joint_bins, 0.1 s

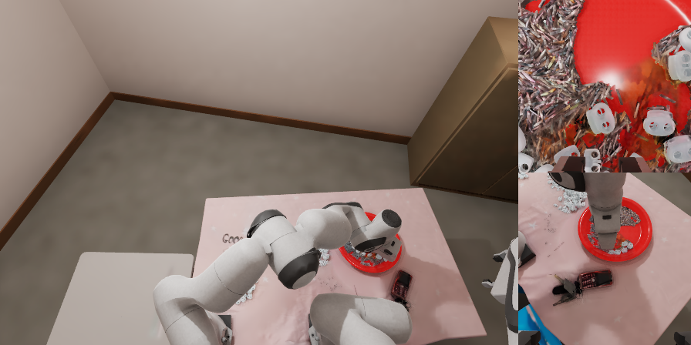R joints -7 -44 -62 -133 -21 102 -56, 113 -625 370, 21 24 -95, 74 -67 0, 78. L joints -57 54 -10 -84 12 137 11, 300 -412 34, -1 0 -100, -61 -79 0, 20. Camera -107 20 1199, 57 1 -82, -1 -100 -2

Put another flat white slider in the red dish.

128 128 128 128 128 128 128 255 128 127 128 128 128 127 129 69
